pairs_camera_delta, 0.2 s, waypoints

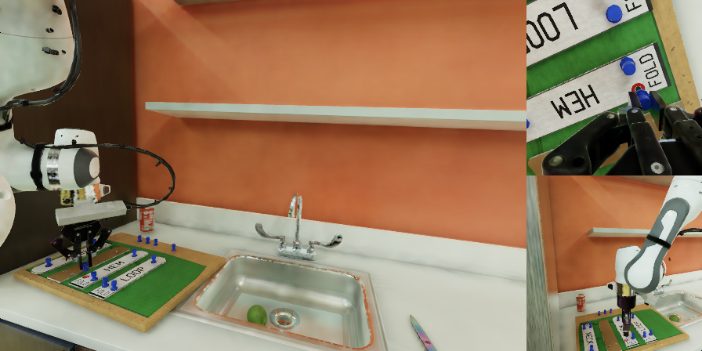R -470 231 676, -5 98 18, -68 9 -73, 12. Camera 532, 5 -99 -16

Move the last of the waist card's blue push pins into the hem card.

position x=-1 y=+4 z=+3 rotation rx=-0.4 ry=+0.5 rz=+0.1 grip=-12
